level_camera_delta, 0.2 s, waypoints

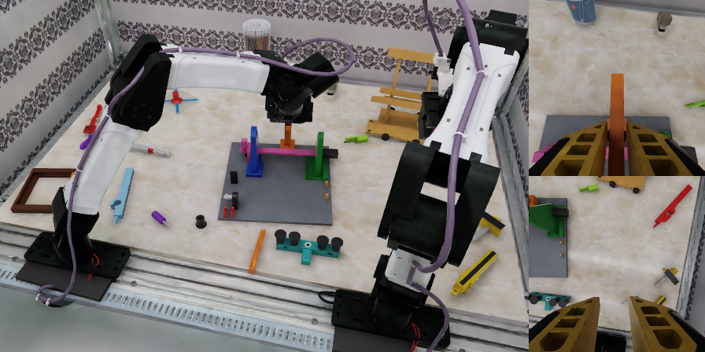R 302 506 614, 3 91 41, 100 -1 -6, 25. L 53 628 848, 4 71 71, 100 0 -7, 16. Camera 755, 0 70 71, 100 1 0

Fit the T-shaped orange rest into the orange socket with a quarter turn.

R500500500500499500500 L500504500500500502485
